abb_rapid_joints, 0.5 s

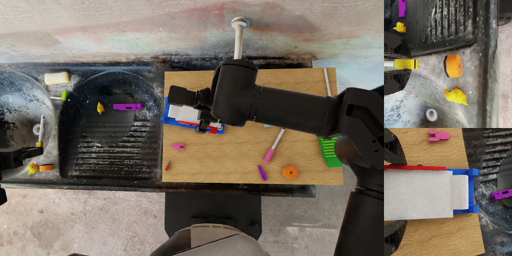R joints 84 -163 -82 -93 -82 66 9, 428 38 78, 5 25 -97, 98 -19 0, 88. L joints 28 137 -47 -96 -55 -2 26, 302 638 78, 25 1 -97, 0 100 1, 17. Camera 281 -5 890, 12 9 -99, 1 -100 -9
T_ROB_R: MoveAbsJ [84.0,-162.7,-82.2,-93.3,-82.4,66.5,9.1], vmax, fine, tool0;
T_ROB_R: g_MoveTo 87.7;
T_ROB_L: MoveAbsJ [27.7,137.3,-47.4,-96.1,-55.4,-2.4,26.4], vmax, fine, tool0;
T_ROB_L: g_MoveTo 16.7;

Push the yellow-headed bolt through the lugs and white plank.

T_ROB_R: MoveAbsJ [84.3,-163.5,-82.3,-92.7,-82.5,66.4,9.1], vmax, fine, tool0;
T_ROB_R: g_MoveTo 46.9;
T_ROB_L: g_MoveTo 0.0;
